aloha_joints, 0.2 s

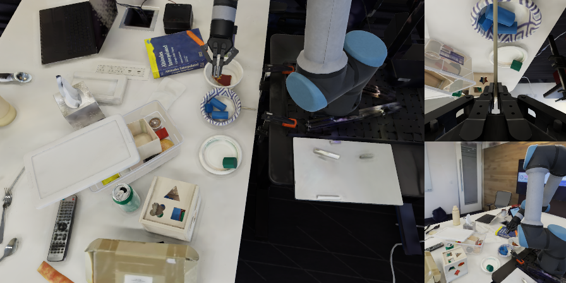R joints -232 -73 129 -105 -58 31, 380 -61 204, 7 76 -64, -100 9 0, 5. Camera 353 583 964, 3 -45 -89, -100 -7 0
[-4.052, -1.267, 2.252, -1.836, -1.019, 0.535, 0.06]

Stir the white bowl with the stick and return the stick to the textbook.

[-4.008, -1.230, 2.198, -1.840, -0.993, 0.573, 0.00]
